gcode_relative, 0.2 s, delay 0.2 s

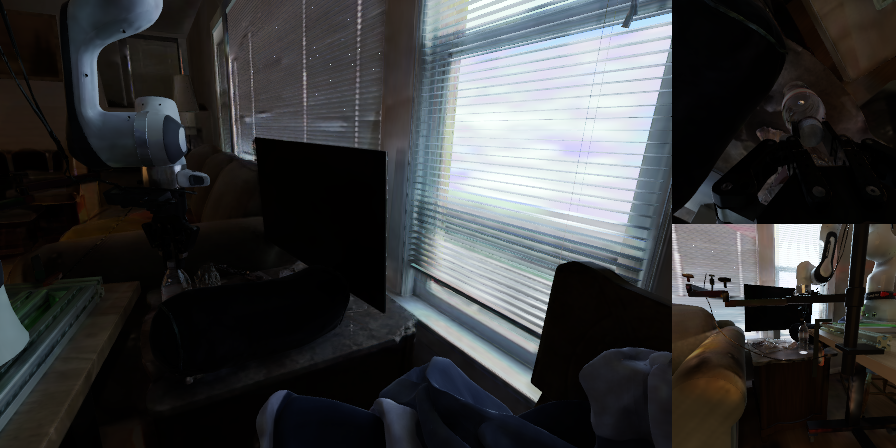R 325 -197 195, -2 1 -100, 55 83 0, 31. Camera -486 -344 490, 93 -26 -26, -27 -96 1

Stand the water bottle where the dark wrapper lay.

G91 G1 X0.5 Y-0.4 Z0.8 A0.0 B0.0 C0.0 S58.3
